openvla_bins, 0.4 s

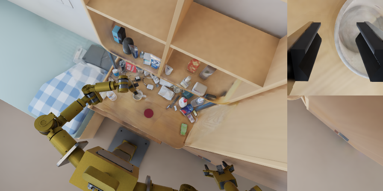R 427 417 1014, 13 -3 99, 96 -25 -13, 91. L -67 -43 1459, 18 19 96, 40 88 -25, 35. Camera 1500, 1 -20 -98

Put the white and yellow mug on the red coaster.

128 128 128 128 128 128 255 128 128 127 128 128 128 0
